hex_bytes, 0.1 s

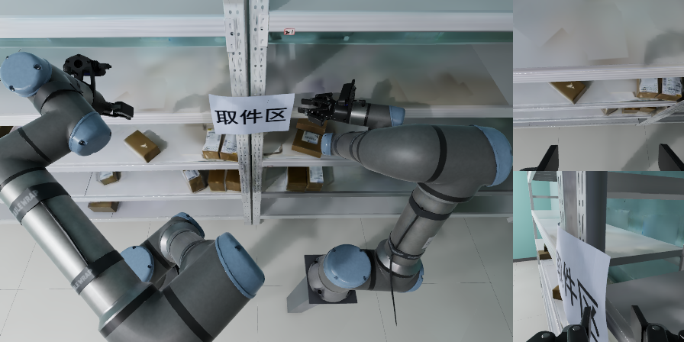R 170 739 700, -91 21 37, 37 -2 93, 39. L -396 608 532, 0 88 47, 100 1 -1, 88. Camera 1143, 1 86 50, 100 -1 0

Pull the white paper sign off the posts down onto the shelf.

8097F18438008008008B5800800800800800800000
